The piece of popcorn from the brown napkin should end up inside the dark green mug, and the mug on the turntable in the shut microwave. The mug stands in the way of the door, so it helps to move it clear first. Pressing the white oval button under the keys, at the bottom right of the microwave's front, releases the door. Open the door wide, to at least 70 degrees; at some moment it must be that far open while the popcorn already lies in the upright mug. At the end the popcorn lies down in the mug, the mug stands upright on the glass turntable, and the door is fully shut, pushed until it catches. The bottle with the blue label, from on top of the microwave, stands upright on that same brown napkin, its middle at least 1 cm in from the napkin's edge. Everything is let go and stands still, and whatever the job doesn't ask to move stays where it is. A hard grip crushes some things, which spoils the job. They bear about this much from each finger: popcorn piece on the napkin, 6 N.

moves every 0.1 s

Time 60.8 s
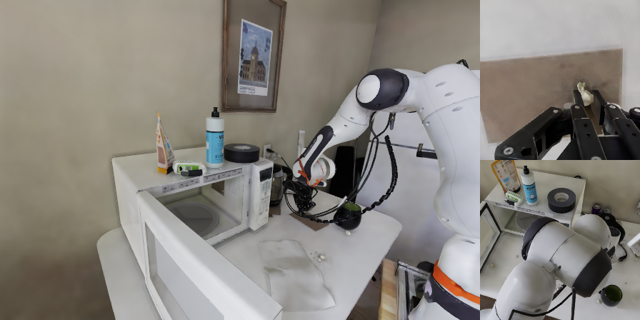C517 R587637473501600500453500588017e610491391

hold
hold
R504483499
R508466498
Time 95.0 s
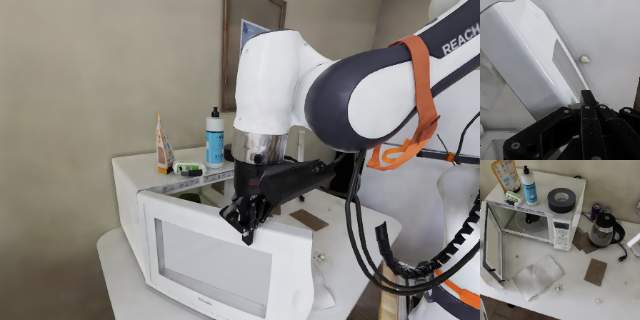C517 R512569333497600509424503436000e626460324

R528500531503500507500
R526501534503500507500
R527501540504500507500
R523501534504500506500
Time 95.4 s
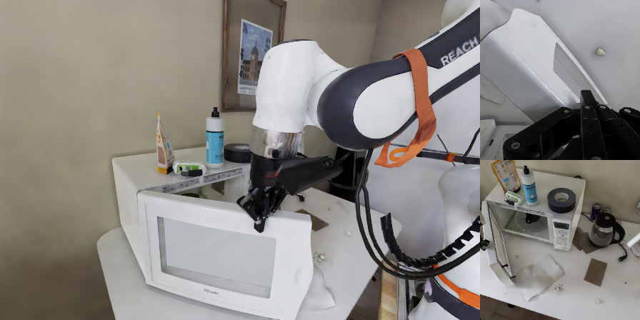C517 R518569343494599510423502436000e633460323

R521501537504500506500
R519501538505499507500
R519501543505499507500e523505489
R517502535504500506500
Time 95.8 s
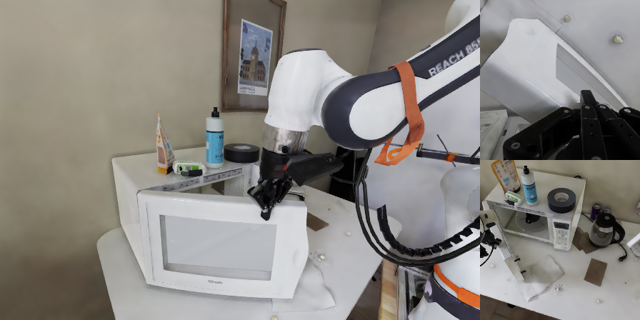C517 R522568355491599513423502436000e638461322

R515502537504500506500
R513501539505499506500
R512501544505499506500
R510502537504499506500
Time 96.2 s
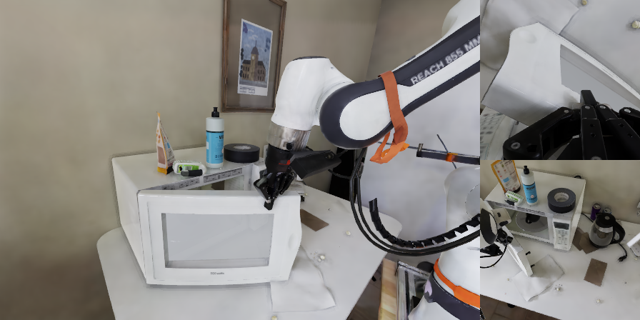C517 R525568367489598516423502436000e639461321

R508502538504500506500
R505502539505499506500
R504502543505499506500
R502503535504499505500
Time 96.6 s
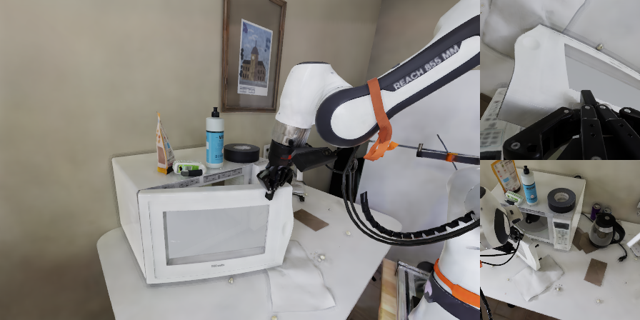C517 R527567379485597519423501436000e638461322

R499505537504499504500
R495505540504499504500
R491504545504499505500
R490503539503500504500
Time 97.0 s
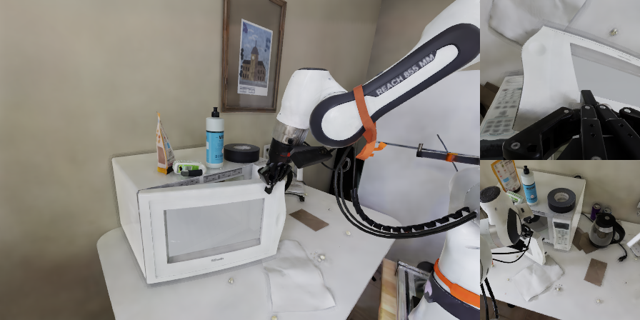C517 R528568389483596521423501436000e636461324

R487503541504500504500
R484503542504499504500
R482502545504499504500
R481503546504499504500
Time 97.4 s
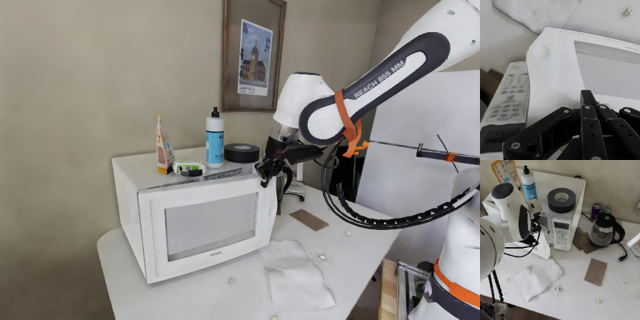C517 R525568402481595524423500436000e630460329

R480502546504499504500
R480503539504499503500
R481502532503499503500
R481502527503499503500
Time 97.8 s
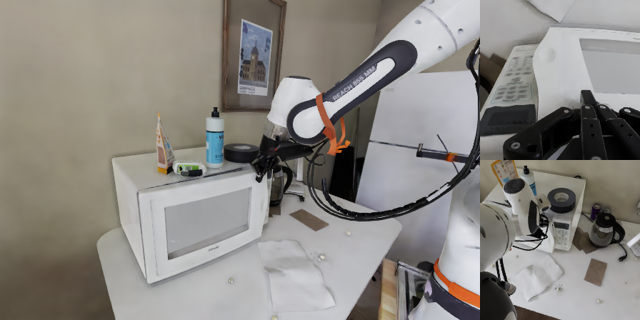C517 R522568412480595525423501436000e624460333

R481501524503499503500
R481500523503500503500
R481499525503500504500
R482497523503500504500
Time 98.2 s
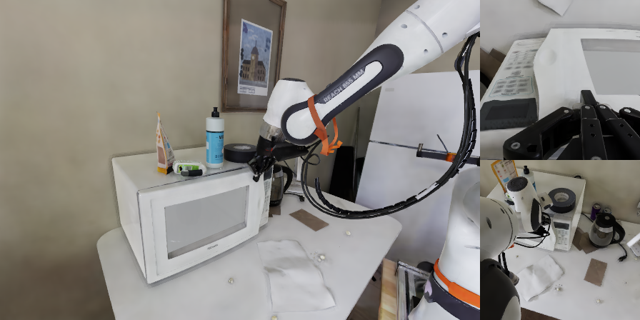C517 R520570416480594526423501436000e620460336

R480497526503500504500
R479496528503500505500
R479496529503500505500
R480496526503500505500
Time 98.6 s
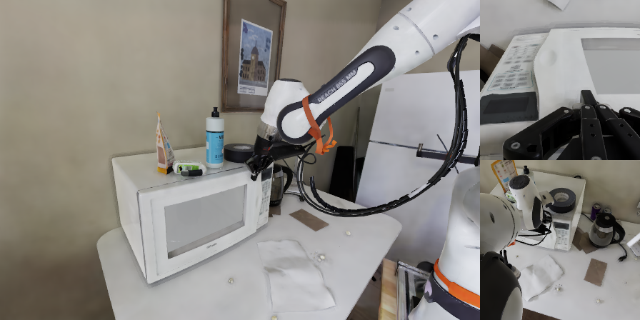C517 R518570419480594526423501436000e617461338

R481496525503500505500
R482496524503500505500
R482495524503500505500
R480494526504500505500
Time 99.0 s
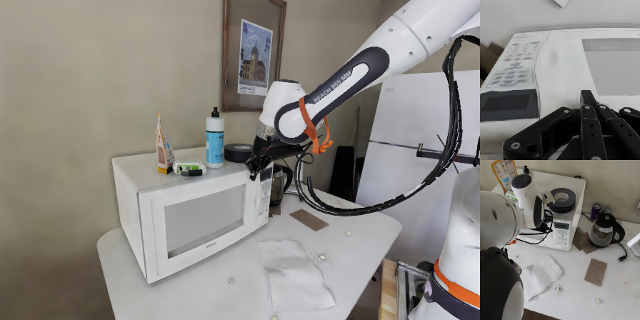C517 R517570420480595526424502435000e616461339

R479494528504501506500
R479494528504501506500
R479493528504501506500
R479493528504501506500
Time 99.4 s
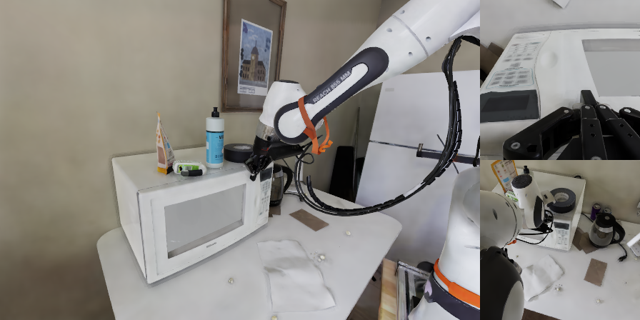C517 R517571420480595525424501435000e616461339

R479493528504501506500
R479493528504501506500
R479493528505501506500
R479493528505501505500
R479492528505501505500
R477492530505501505500
R475492532505501505500
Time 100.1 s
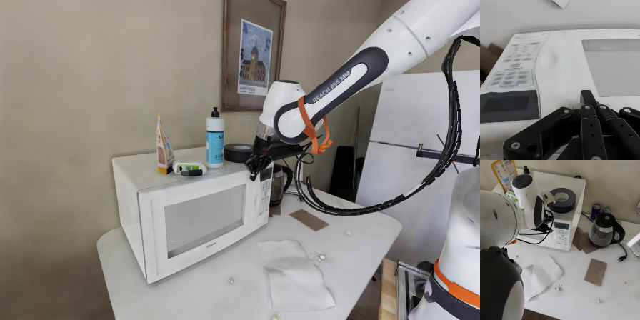C517 R518571420480595525424501435000e616461339

R473492534505501506500
R473492534505501506500
R473491534505501506500
R473491533505501507500
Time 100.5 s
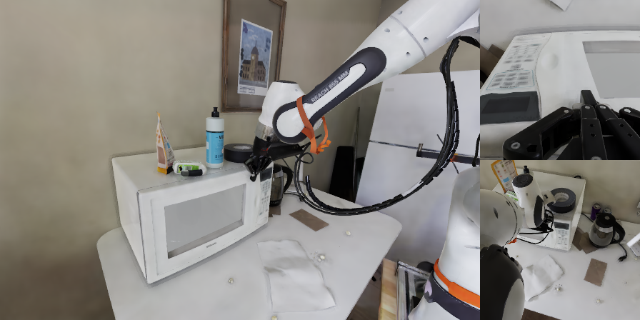C517 R518571420481595524424502435000e615461339

R473490533506501507500
R473490533506501507500
R473490533506501507500
R473490533506501507500
R473490533506501507500
R471490536506501507500
R469490538506501507500
R467490539506501507500
R467490539506501507500
R467489539506501508500
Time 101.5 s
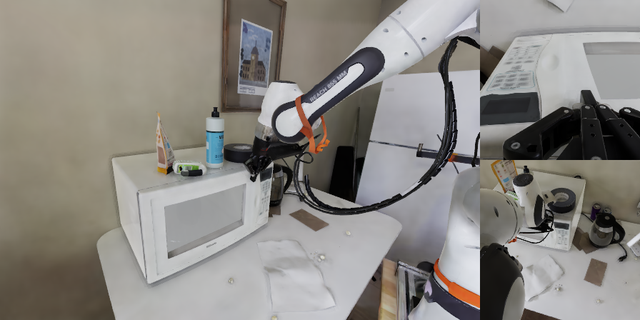C517 R518571420482596523424502435000e615461340

R467489539507501508500
R467489539507501508500
R467489539507501508500
R467489539507501508500
R467489539507501508500
R467489539507501508500
R475484527507501508500
R483480515507501508500
R485479511507501508500
R492473499507501508500
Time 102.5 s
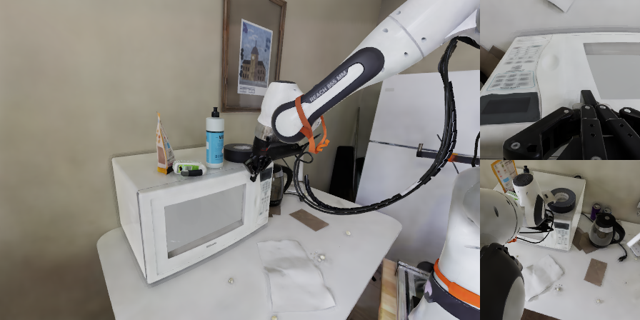C517 R518571420483596524424502435000e615461339

R499468487506501509500
R506464475506501509500
R508469473505501507500
R503458468503501505540
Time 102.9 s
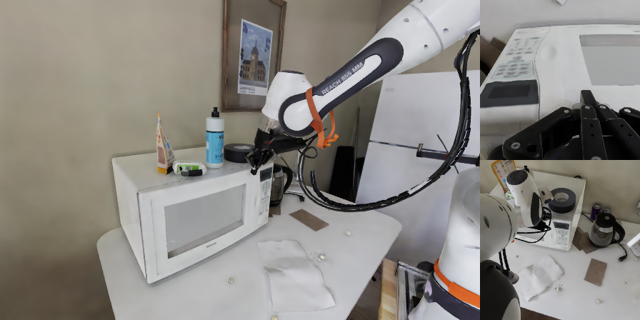C517 R518563418478594528424502435001e621460335

R496447466502501504540
R486434470502501504540
R478426474502501504540
R468425484505498506540
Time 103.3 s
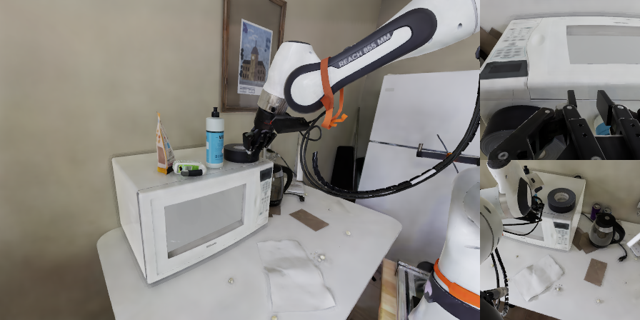C517 R514544411475592530425501434035e628460329

R461428493507496509540
R455438504510492512540
R452447512513490514540
R463466511511492511531
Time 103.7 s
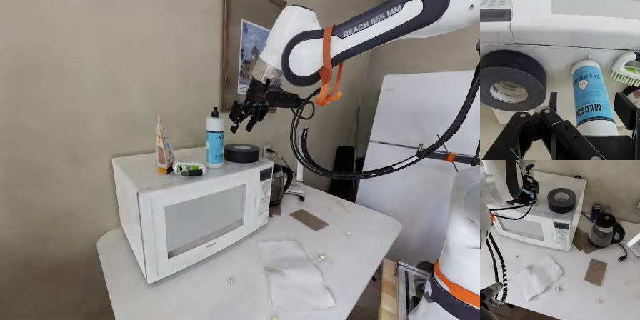C517 R503525412463585537430500429071e629460328

R475484506507494507522
R484495502504497504513
R488498500502498503500
R490497499502498503500
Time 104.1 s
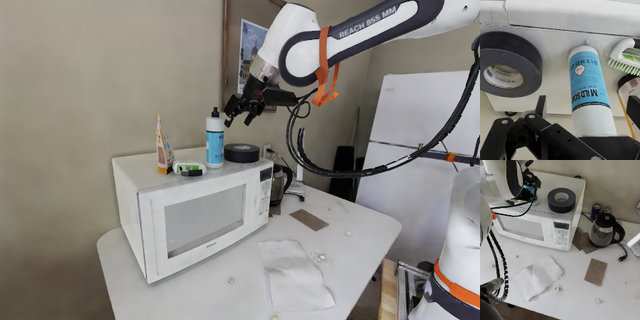C517 R500523414460583538431500427089e628460329

R491497498502498503500
R493498498
R496500499
hold
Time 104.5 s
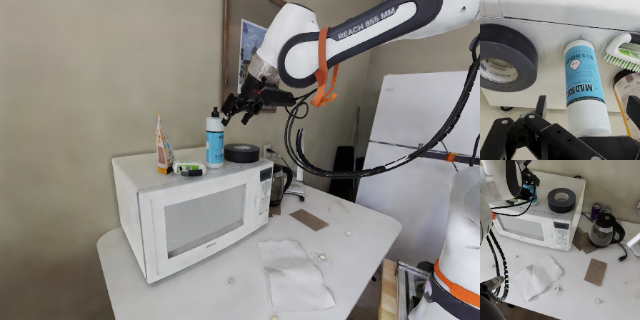C517 R497522413457582539433500426089e628460330

hold
hold
hold
R501500499
R501500498
R501500499
R501500499
R502501499
R502501499
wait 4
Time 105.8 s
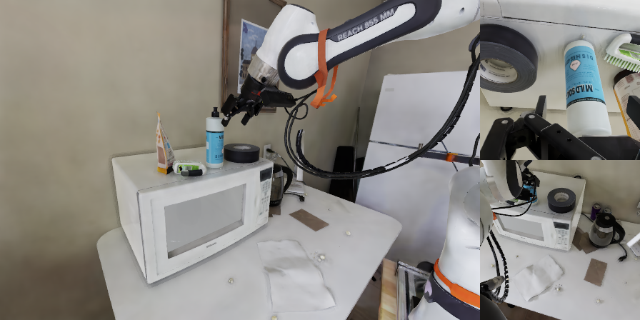C517 R497522414457582539433500426089e627460330

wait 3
R487502504
R474504509
R469506512500499500500
R463507517
R463506521
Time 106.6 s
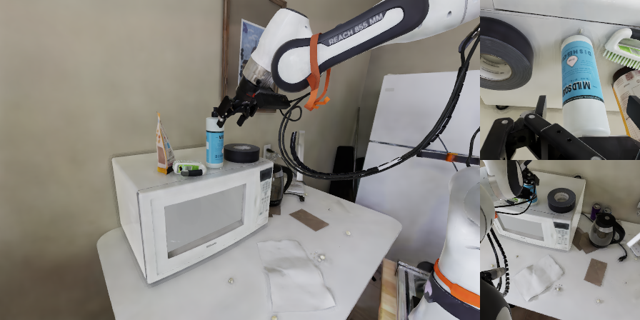C517 R493524415457581539433500425089e623460332

R465505522
R469503521
R473502519
R477501517
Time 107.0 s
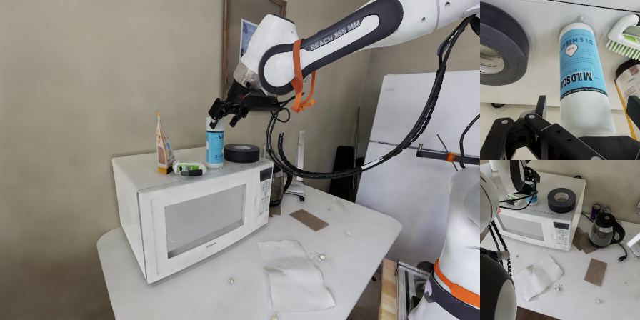C517 R487525419457581539433500426089e617460336

R479500515
R480500513
R481501513
R482501512
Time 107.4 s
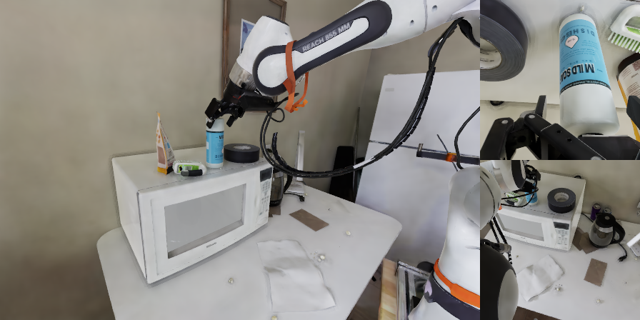C517 R484525422457581539433500426089e614461337

R484501511
R486501509
R488501508
R489501506
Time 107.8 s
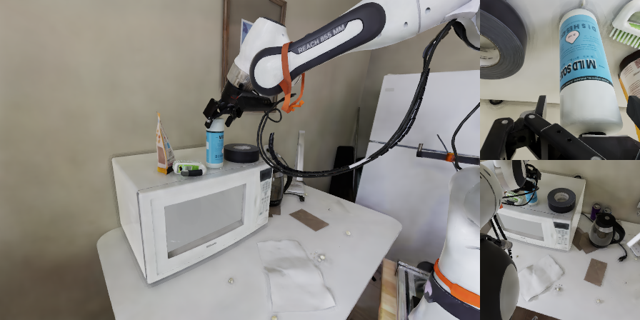C517 R483526423457581540433501426089e612461338

R490500506
R490500505
R490500505
R491501505
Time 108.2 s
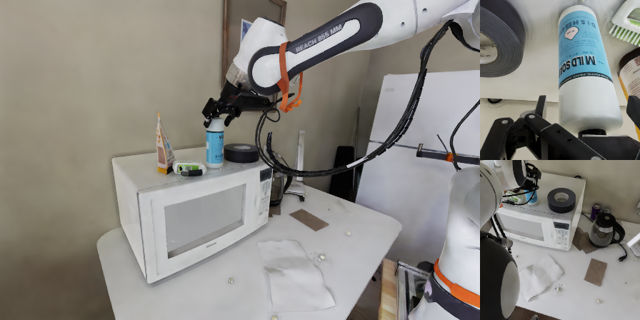C517 R481525423456581539433500426089e611462339

R494502503
R498501502
hold
R503499499
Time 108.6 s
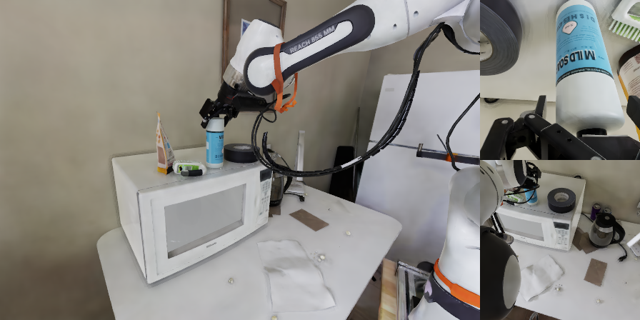C517 R479526424456581539434500425089e609462340

R504499499
R504500499
R503500499
R503500498
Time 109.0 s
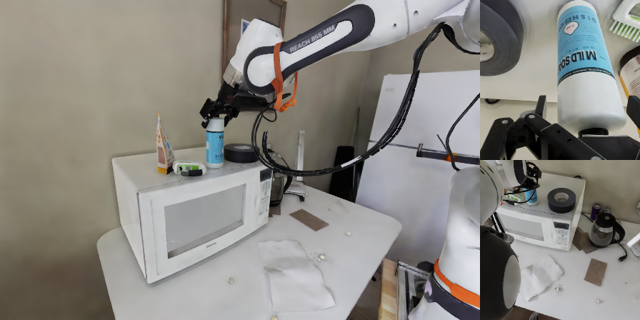C517 R480526425457582538433500425089e609462340

R502499498
R502499498
R502499498
R502499498
R502499498
R501500498
R501501498
R501502498
R501502498
R501502499
R501501499
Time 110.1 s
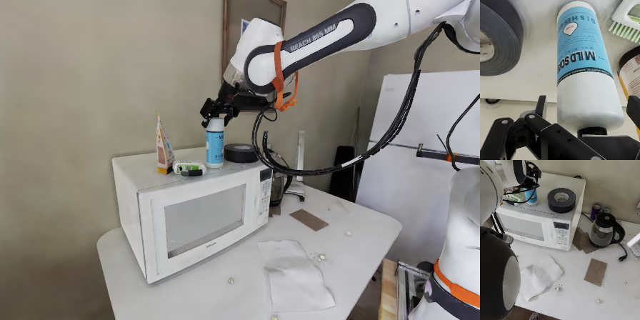C517 R480526424457582538434500425089e610462340

hold
hold
hold
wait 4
R500500501500500500460
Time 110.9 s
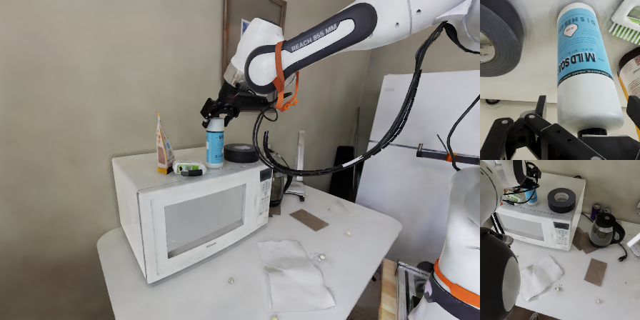C517 R480526424457582538434500425087e610462340

R500500501500500500460
R500500501500500500460
R499500500500500500460
R499500500500500500460
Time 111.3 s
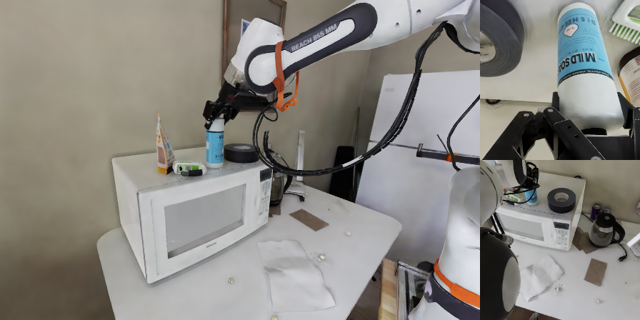C517 R480525424457582538433500425061e610462340

R499500500500500500460
R499501500500500500460
R499501500500500500460
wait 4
R505488495
R511475489500502500490
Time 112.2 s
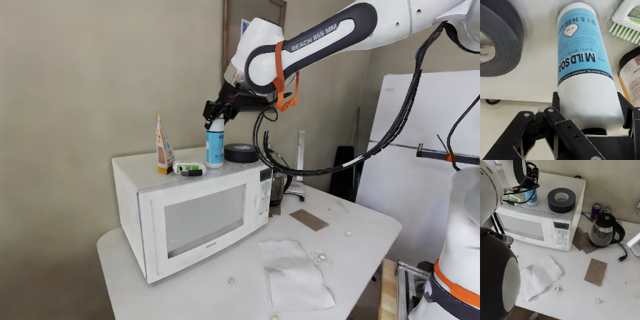C517 R481525424457582538434500425061e611462339

R523474480500504500490
R534476473500506500490
R542482469501507500490
R537489475501506500490
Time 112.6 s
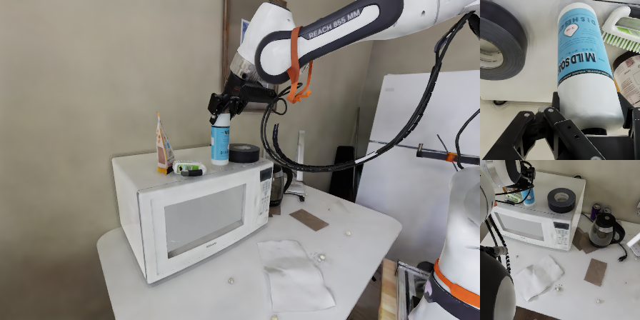C517 R487520417459582539431500428061e618460335

R539492475501506500490
R541494475501507500490
R544494472501508501490
R537493478501507501490
